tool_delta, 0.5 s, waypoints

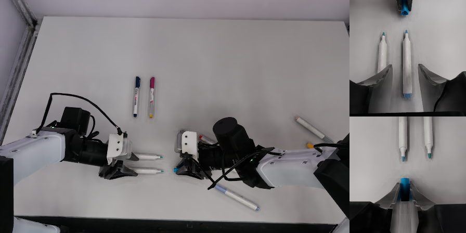R 14 753 233, -89 46 2, 3 2 100, 11. L -108 738 237, 90 44 -3, -2 -2 -100, 32. Camera 780, 0 89 46, 100 0 0

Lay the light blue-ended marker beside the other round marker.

R496498503500500500489 L489503508500499500499
